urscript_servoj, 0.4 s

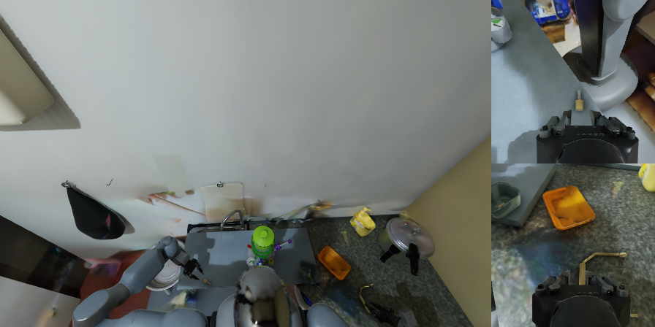R joints 32 -51 -93 91 42 -1 -50, 87 -617 75, 55 15 -82, 23 -97 -3, 28. L joints -22 -8 77 -105 -16 -18 70, 263 290 83, -27 -42 -87, -84 54 0, 33. Camera -41 38 1313, 70 -3 -72, -5 -100 -1
servoj([0.5613, -0.8896, -1.6201, 1.5930, 0.7360, -0.0173, -0.8712]) # right
rq_move(185) # right
servoj([-0.3808, -0.1435, 1.3506, -1.8328, -0.2841, -0.3061, 1.2304]) # left
rq_move(174) # left

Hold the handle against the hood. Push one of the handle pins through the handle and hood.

servoj([0.5790, -0.8826, -1.6577, 1.5677, 0.7102, -0.0118, -0.8349]) # right
rq_move(172) # left
